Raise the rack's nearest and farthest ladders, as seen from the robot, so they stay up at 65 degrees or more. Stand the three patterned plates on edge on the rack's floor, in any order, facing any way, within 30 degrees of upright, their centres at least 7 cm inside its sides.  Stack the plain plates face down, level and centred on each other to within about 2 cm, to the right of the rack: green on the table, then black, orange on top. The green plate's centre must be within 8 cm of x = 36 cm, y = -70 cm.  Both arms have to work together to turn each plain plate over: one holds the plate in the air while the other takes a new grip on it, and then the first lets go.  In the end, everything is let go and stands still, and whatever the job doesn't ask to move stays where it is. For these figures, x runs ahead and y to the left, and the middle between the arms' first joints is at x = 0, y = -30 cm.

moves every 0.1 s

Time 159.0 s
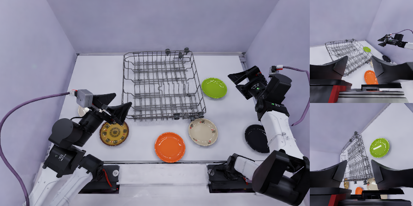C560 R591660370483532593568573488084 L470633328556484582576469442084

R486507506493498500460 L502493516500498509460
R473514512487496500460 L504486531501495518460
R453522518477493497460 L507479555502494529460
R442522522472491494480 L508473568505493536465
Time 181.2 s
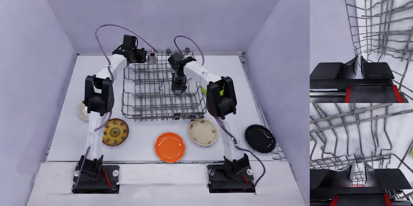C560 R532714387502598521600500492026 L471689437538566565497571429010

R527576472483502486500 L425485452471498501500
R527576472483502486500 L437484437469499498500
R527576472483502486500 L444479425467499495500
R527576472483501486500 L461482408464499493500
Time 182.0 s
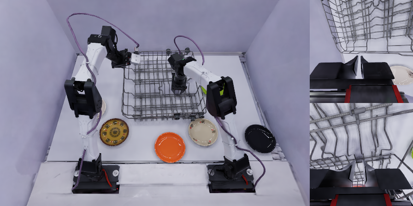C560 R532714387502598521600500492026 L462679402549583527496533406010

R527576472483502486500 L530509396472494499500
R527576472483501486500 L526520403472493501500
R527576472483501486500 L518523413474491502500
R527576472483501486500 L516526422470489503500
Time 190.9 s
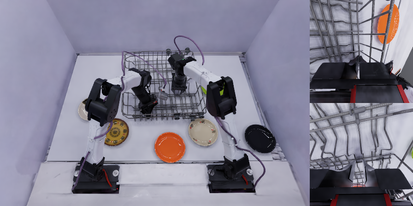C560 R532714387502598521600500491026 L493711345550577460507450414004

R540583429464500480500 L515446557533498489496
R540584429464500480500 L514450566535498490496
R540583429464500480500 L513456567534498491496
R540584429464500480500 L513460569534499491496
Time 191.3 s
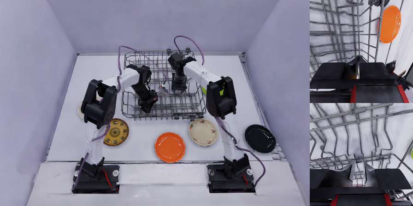C560 R532714387502598521600499491026 L493706349549580467507458409004

R540584428464500481500 L511468554526499492496
R540584428463500481500 L510476540519499494496
R540584427463500481500 L506487521510499497496
R540586427463499480500 L502497504502500501496
R539585427463499481500 L502497505
R539586427463499481500 L502497506
R540585427463500481500 L501497507
R539585427463499481500 L500497507
R539586427463499481500 L500496507
R539586427463499480500 L500497507
R539586427463499481500 L501497506
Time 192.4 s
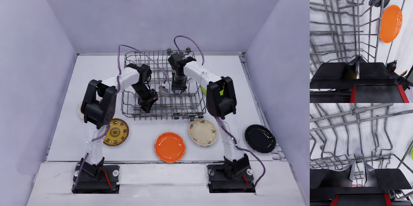C560 R532714387503598522600499491026 L493705349548581468507460409004

R540585427463500481500 L501497506
R540585427463500481500 L502497506
R539586427463499481500 L502497505
R539587427463499480500 L502497505
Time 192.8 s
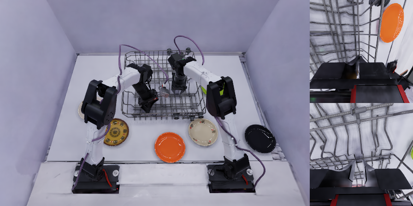C560 R532714387503598522600499491026 L493705349547583468506461408004

R539586427463499480500 L502497505
R540585427463500481500 L502497505
R540584428463500481500 L502497505
R540584427463500481500 L502498504
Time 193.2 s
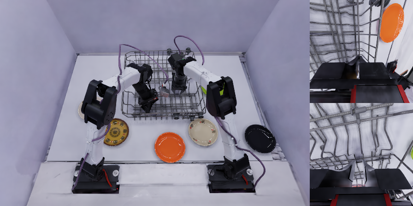C560 R532714387503598522600499491026 L493705350546583469507461408004

R539586427463499481500 L502498504
R539585427463499481500 L502499504
R539586427463499481500 L498513489496500500514
R539586427463499481500 L495528474491501503507
R539585427463499481500 L495533472492501503506
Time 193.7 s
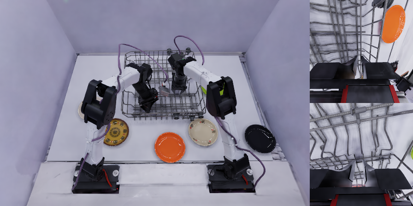C560 R532714387503598522600499491026 L493706350547583470508462408013

R539586427463499481500 L494537465491502504500
R539586427463499480500 L494529471495503503500
R539586427463499481500 L494520476497503503500
R540586427463500481500 L499506494506503501500
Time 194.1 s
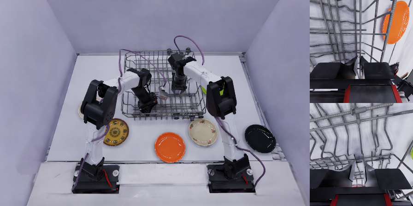C560 R532714387503598522600499491026 L492711348548582470509461408011

R540585427463500481500 L503497511513503498500
R539586427463499481500 L505488531521503497500
R539586427463499480500 L507482549527503495500
R539586427463499481500 L505486554527503496500
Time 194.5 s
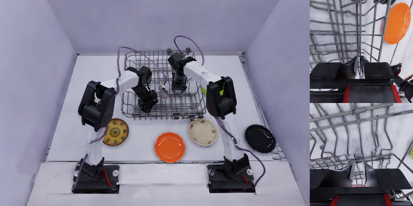C560 R532714387503598522600499491026 L493708350548584475509467406012

R540586427463500481500 L503489560527503498500
R540585427463500481500 L501494563526503498500
R539586427463499481500 L499501564524503499500
R539586426463499481500 L498510558520504500500
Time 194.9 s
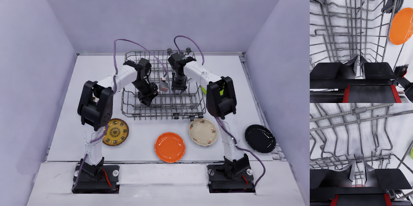C560 R532714387503598522600499491026 L493702359550586485509477403012

R539586426463499481500 L497519548516504502500
R539586426463500481500 L497523531510505503500
R541592423461499480500 L497524523508505502500
R541591422460499480500 L497524518507505502500
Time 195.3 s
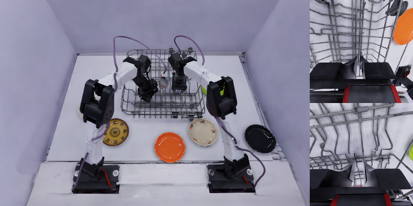C560 R533714388504597523600498491026 L493701365549586488509481402012

R541596419458499480500 L497524515506505502500
R539593422459499481500 L498525511505505503500
R538589424461499481500 L498525510505505503500
R537585425462499482500 L498525511505505503500
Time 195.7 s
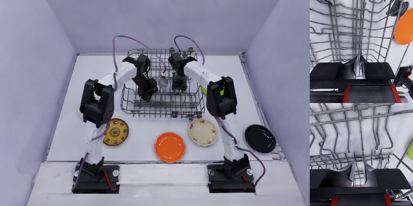C560 R533714388504597523600498491026 L493701366550586488509481402012

R537584425462499482500 L499525511505505503500
R537585425462499482500 L498525511505505503500
R538585425462499482500 L498525511505505503500
R538585425462499482500 L498526503504504502500
R537585425462499482500 L498527496503503502500
R532575441469500485500 L498528488502502501500
R526564458476500488500 L498528481501501501500
R520550471483500490500 L498524477
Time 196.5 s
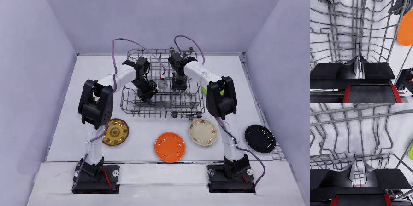C560 R533714388504597523600498491026 L492704365551586491510484402012

R515539482488500492500 L498519473498501502500
R512528487491500494500 L498515474496501502500
R510516493494500495500 L496513475494501503500
R508506493494500496500 L496512475493502504500
